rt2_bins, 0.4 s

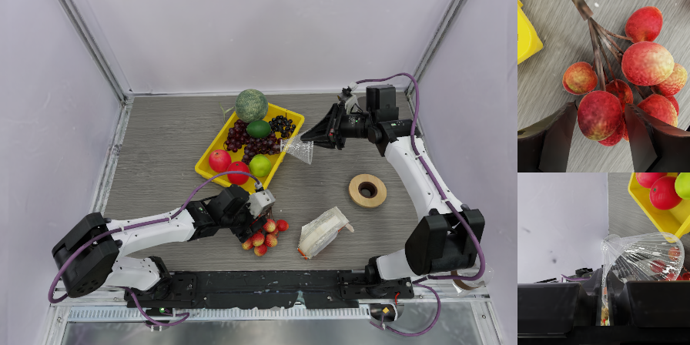R 317 -109 295, 34 86 -38, -2 -40 -92, 5. L 176 48 60, 33 -56 -76, -86 -51 0, 49. Camera -170 -1 952, 50 2 -86, 0 -100 -3

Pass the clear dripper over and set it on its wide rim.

0 128 128 128 128 128 128 255 118 139 143 129 141 129 101
